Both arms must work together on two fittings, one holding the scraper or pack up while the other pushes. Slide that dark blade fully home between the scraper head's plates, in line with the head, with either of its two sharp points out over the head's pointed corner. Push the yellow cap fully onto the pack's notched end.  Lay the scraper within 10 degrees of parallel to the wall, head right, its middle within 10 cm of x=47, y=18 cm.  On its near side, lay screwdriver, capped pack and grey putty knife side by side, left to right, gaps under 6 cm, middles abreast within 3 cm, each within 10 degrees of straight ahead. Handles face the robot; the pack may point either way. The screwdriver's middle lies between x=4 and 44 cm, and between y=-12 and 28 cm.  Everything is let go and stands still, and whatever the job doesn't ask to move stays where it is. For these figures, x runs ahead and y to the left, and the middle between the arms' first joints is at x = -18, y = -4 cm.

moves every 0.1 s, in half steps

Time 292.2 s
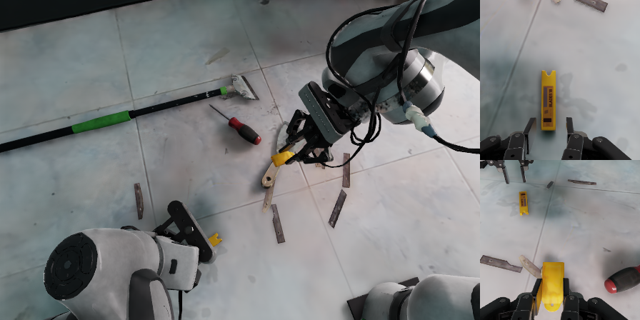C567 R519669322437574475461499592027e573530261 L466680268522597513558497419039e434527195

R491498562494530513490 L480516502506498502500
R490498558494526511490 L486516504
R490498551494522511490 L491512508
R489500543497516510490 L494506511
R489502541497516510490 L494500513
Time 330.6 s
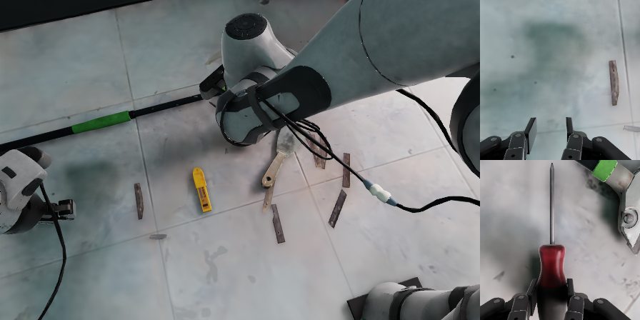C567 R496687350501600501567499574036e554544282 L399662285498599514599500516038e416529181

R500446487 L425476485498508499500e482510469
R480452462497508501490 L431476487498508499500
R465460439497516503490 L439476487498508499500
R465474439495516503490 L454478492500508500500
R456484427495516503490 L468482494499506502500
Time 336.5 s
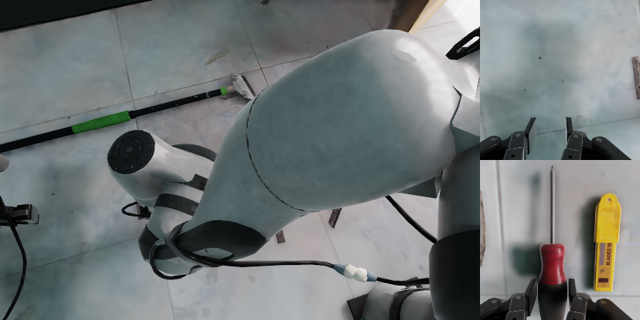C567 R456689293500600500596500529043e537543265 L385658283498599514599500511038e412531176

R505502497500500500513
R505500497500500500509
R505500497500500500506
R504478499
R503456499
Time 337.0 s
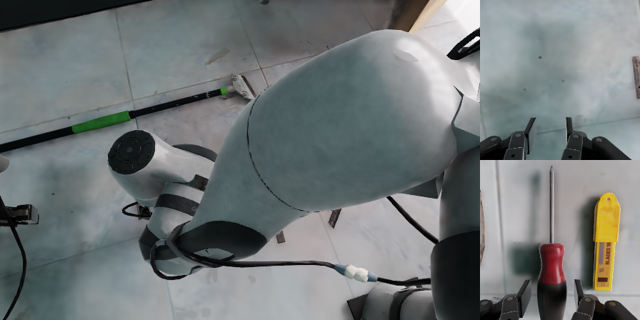C567 R456688293500600500596500529054e538542264 L385658283498599513599500512038e412531176

R508430502500502500500
R516412503500504500500
R543420511498514499500
R565436520496522499500
R564460518494520500500
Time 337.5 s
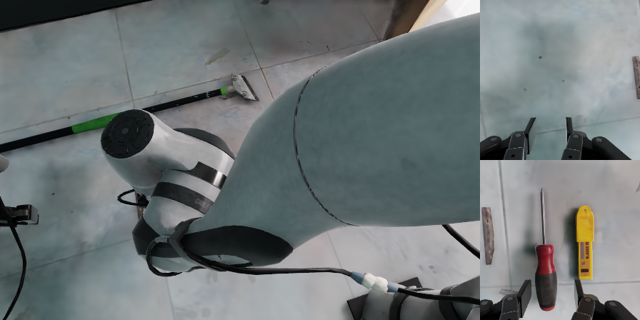C567 R461676297500600503597499523054e545536259 L385658283498599513599500512038e412531176

R574480525494524500500
R576494530494526500500
R583498537494530500500
R584498539495532503500
R584496541497534503500
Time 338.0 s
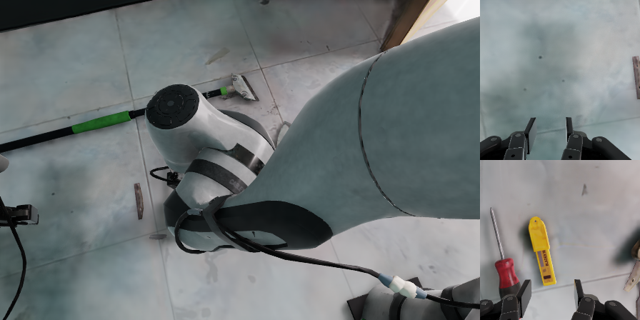C567 R476675305502600501600498507054e552533256 L385658283498599513599500512038e412531176

R584494541497534503500
R557494526497526503500
R556494528496526505494
R557494531496528505494
R570494539496532505494
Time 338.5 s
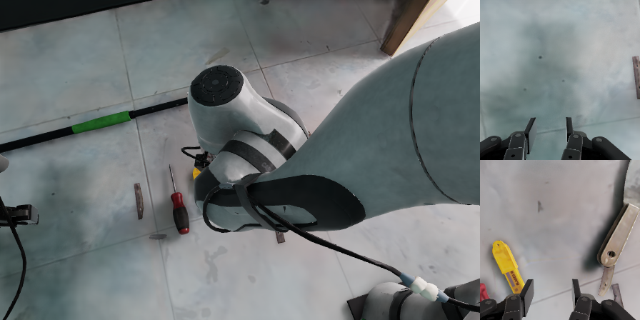C567 R489674312502600501599498490048e557531255 L385658283498599513599500512038e412531176

R554494529499524504500
R557494531499524504500
R559494531499526504500
R570494539499532504500
R553494531498524506500
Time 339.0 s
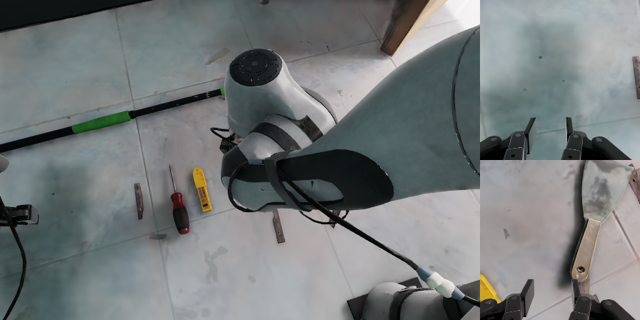C567 R502674319502600501597498474048e561530254 L385658283498599513599500512038e412531176

R557494533498526506500
R557494533498526506500
R560494536498526506500
R551494531499524504500
R540504525499520504500
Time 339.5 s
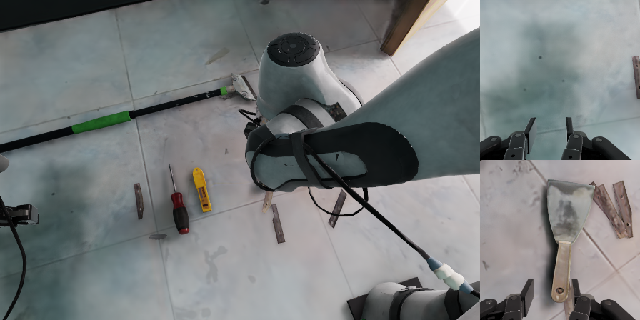C567 R513674325502600501592499460048e564529254 L385658283498599513599500511038e412531176

R528514517499516504500
R520520515499514504500
R517522514499512504500
R512522514497510503500
R507524513497506503500
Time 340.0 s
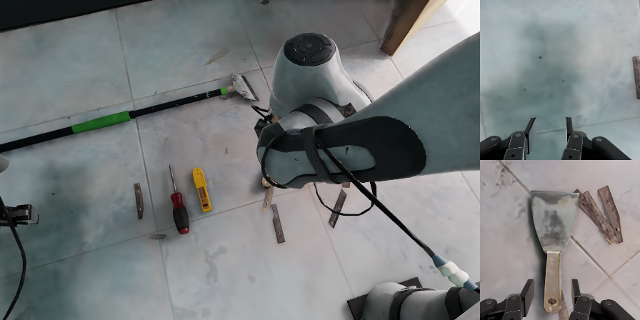C567 R518676327501600501589499454048e565529255 L385658283498599513599500512038e412531176

R501528511497504503500
R495532509
R493534508
R493532508
R494526511
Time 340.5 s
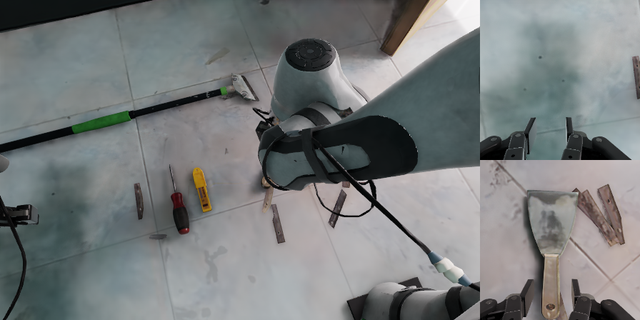C567 R518679327501600501589499454048e564530257 L385658282498599513599500511038e412531176

R494520511
R494514511
R494512511
R494510511
R493510510
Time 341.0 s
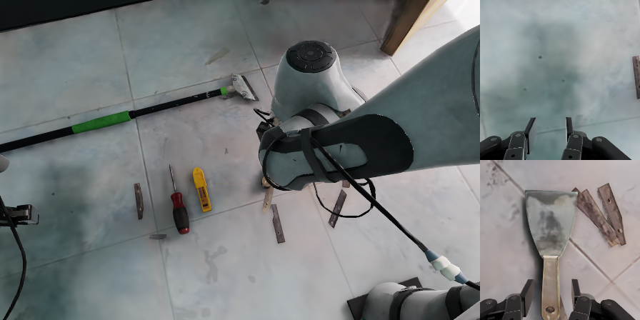C567 R519680327501600501588500453048e564530258 L385658282498599513599500511038e412531176

R493508508
R491506508
R492502506
R493500502
hold
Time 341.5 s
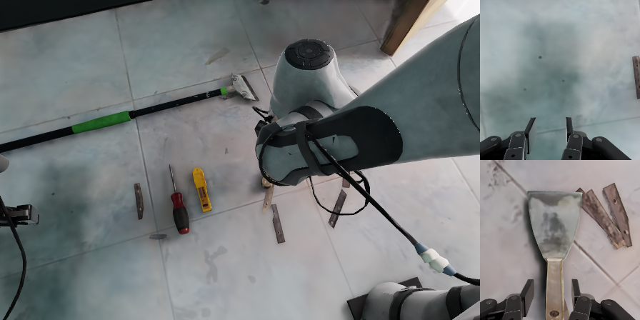C567 R518681328500600500588500453048e563531260 L385658282498599513599500511038e412531176

hold
R503496497
R503498497
R503498497
R503498497
R503498497
R503498497
R503498497
R503502497
R503506497
R504518499
R504532499
R504544499
R504552501
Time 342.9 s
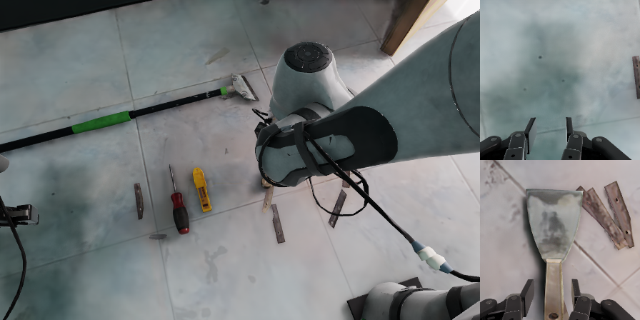C567 R518684328500600499588500453048e562532262 L385658282498599513599500511038e412531176

R501554503
R501550503
R501538504502500501493
R500528506502500501493
R500518506503500499489
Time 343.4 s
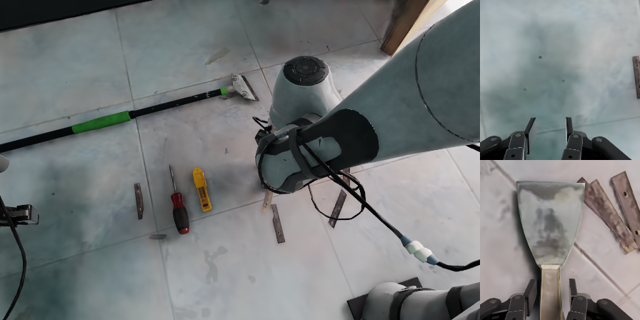C567 R518690327500600499588500453041e559534267 L385658282498599513599500511038e412531176

R500512508503500499495
R500508508503500499492
R500508508
R500508508503500499493
R500508508
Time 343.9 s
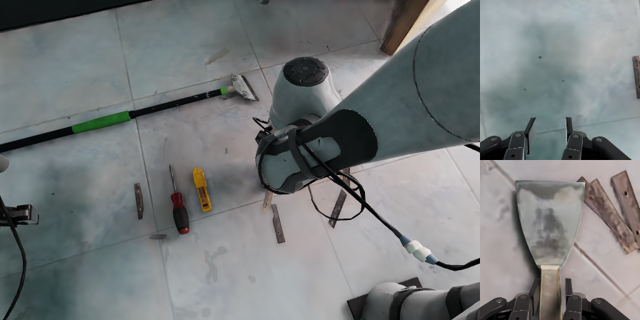C567 R518691327500600499588500452032e559535267 L385658282498599513599500511038e412531176

R500508508503500499493
R500506506
R501504504501500498487
R497502501500502500491
R496500501500502500474
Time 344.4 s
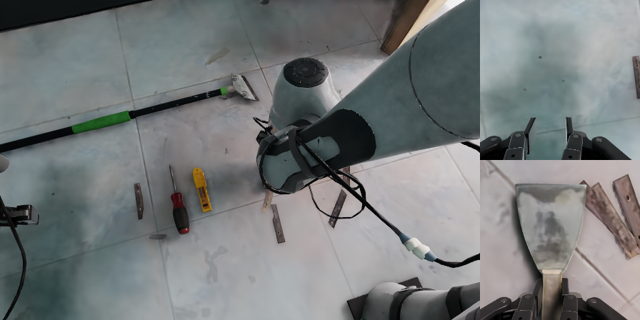C567 R518691329500600500588500453025e558535268 L385658282498599513599500511038e412531176

R496500499500500500475
R498498499500500500475
hold
R499468497
R499438497
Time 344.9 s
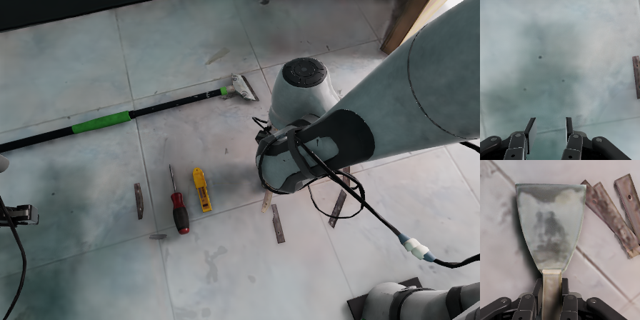C567 R518691329500600500588500453025e558535268 L385658282498599513599500511038e412531176

R488424490500490500490
R481414481500482500490
R463430465500466500490
R450450451500454500490
R442470444500446500490
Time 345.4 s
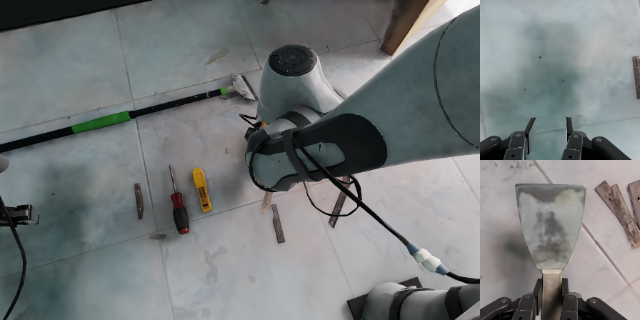C567 R511682326500600500594500466025e560532261 L385658282498599513599500511038e412531176

R440484443498442499490
R442488444498440499490
R443490448498440499490
R442490452498440499490
R439492455498440499490
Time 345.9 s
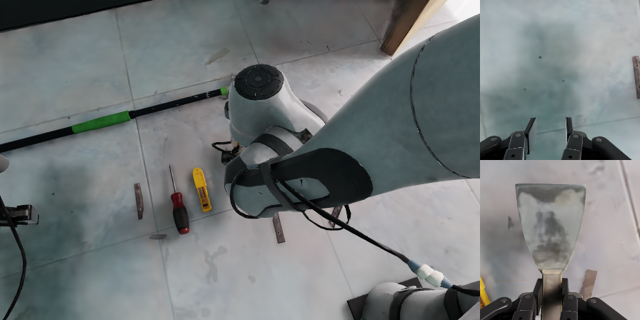C567 R498681316500600501600500500025e558532259 L385658282498599513599500511038e412531176

R440496458498442499490
R443502461498446499490
R460504473499460497490
R474516481499472497490
R486524491498480499490
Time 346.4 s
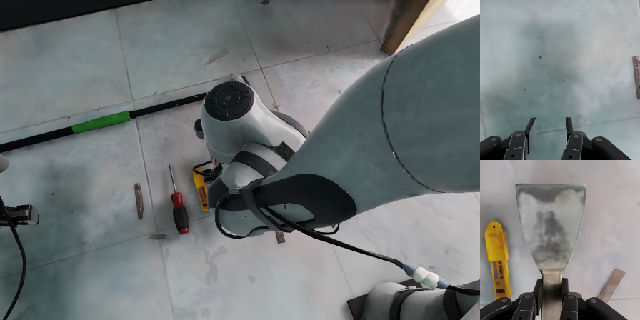C567 R489683310500600501597500524025e555533260 L385658282498599513599500511038e412531176

R491528495496484499490
R490526497497486501490
R492518500497488501490
R491516501499490502490
R495514503499492502490
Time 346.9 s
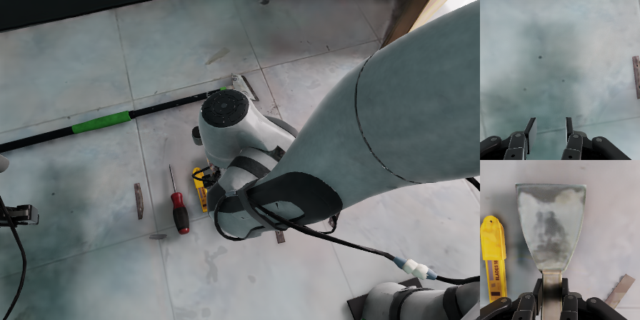C567 R489687309501600500596499529025e552535263 L385658282498599513599500511038e412531176

R495514503499494502490
R497516501
R499512504
R499506504
R498500506
